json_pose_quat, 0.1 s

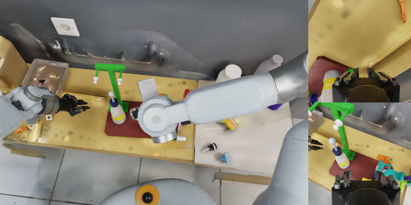R 450 -52 233, 50 5 -87, 10 -100 -1, 60. L 598 169 73, 29 -48 -83, 92 37 10, 22. Camera 84 -4 991, 45 -10 -89, -23 -97 0
{"right": {"position": [0.450, -0.052, 0.233], "rotation": [0.016, -0.965, -0.045, -0.258], "gripper": 0.060}, "left": {"position": [0.598, 0.169, 0.073], "rotation": [0.268, 0.549, 0.783, -0.122], "gripper": 0.022}}

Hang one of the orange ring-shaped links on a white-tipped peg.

{"right": {"rotation": [0.017, -0.965, -0.045, -0.258], "gripper": 0.061}, "left": {"position": [0.597, 0.196, 0.079], "rotation": [0.264, 0.530, 0.801, -0.091], "gripper": 0.023}}
